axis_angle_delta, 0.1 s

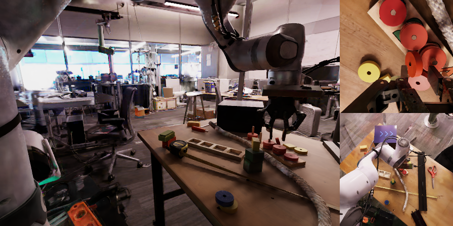R 695 -123 52, 0 0 -100, -37 93 0, 28. Camera 69 -308 265, 62 75 -22, 77 -64 -3

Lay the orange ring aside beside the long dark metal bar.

position: 0.1 0.0 -0.3; rotation: 0.04 -0.97 -0.25 0.3; gripper: 2.8
